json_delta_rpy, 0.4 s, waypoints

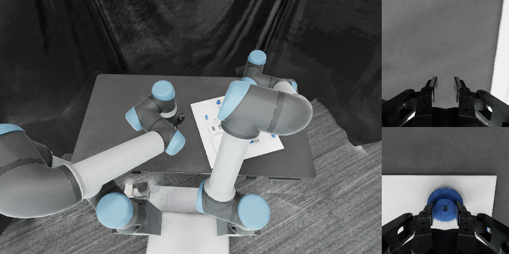R 618 -310 41, 1 0 -100, 27 -96 0, 31. L 372 71 138, 0 0 -100, 28 -96 0, 27. Camera -92 -42 1046, 46 2 -89, 1 -100 -2

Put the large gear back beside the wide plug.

{"right": {"position": {"x": 0.2, "y": 0.0, "z": -4.3}, "rotation": {"roll": 0.0, "pitch": 0.1, "yaw": 0.0}, "grip": 0.00}, "left": {"position": {"x": 0.1, "y": 0.0, "z": 0.0}, "grip": 0.32}}
